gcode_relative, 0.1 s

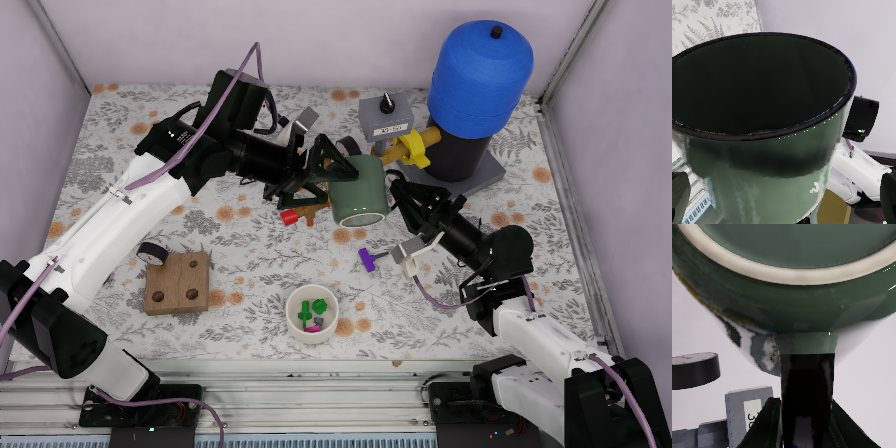R 272 -127 303, 58 77 24, -20 -15 97, 14. L 250 -23 343, -4 -89 -45, -16 -43 89, 92. Camera -161 4 956, 49 -4 -87, -1 -100 4

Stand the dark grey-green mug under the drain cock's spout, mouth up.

T1 G91 G1 X0.0 Y0.0 Z0.0 A0.0 B0.0 C0.0 S0.0
T2 G91 G1 X0.0 Y0.0 Z0.0 A0.0 B0.0 C0.0 S93.1
